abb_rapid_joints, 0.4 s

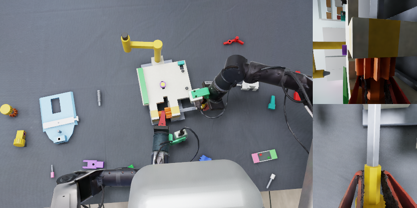R joints 24 145 -81 2 -73 -32, 405 -157 72, -21 28 -94, 98 9 -19, 18. L joints 20 165 -66 138 86 4, 386 3 65, 95 -18 -24, -25 -2 -97, 22. Camera 169 47 1035, 26 -3 -97, -10 -99 0
T_ROB_R: MoveAbsJ [23.9,144.9,-80.5,1.6,-73.3,-32.2], vmax, fine, tool0;
T_ROB_R: g_MoveTo 17.9;
T_ROB_L: MoveAbsJ [19.7,164.5,-66.4,137.6,86.1,4.1], vmax, fine, tool0;
T_ROB_L: g_MoveTo 21.8;

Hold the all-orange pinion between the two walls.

T_ROB_R: MoveAbsJ [23.7,145.9,-80.8,1.4,-72.8,-31.7], vmax, fine, tool0;
T_ROB_R: g_MoveTo 16.1;
T_ROB_L: g_MoveTo 18.6;
